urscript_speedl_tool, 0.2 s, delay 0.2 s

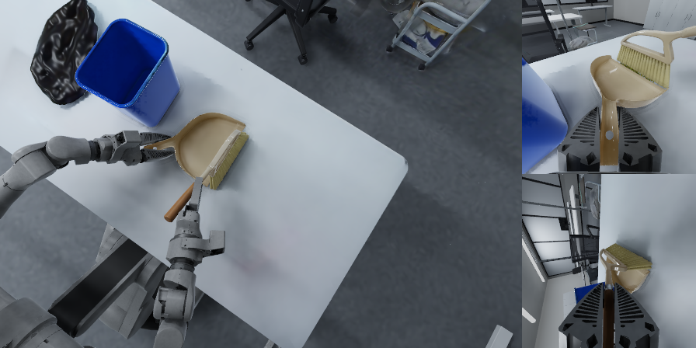R -180 936 145, 3 46 89, -17 88 -45, 23. L -314 1077 300, 66 71 25, 33 3 -94, 46. Camera 1104, 0 98 18, 100 0 0

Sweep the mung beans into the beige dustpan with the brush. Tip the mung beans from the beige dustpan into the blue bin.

speedl(in_tool([-0.002, -0.002, 0.001, 0.00, 0.00, 0.00]), a=5) # right
rq_move(255) # right
speedl(in_tool([0.000, 0.000, 0.000, 0.00, 0.00, 0.00]), a=5) # left
rq_move(164) # left
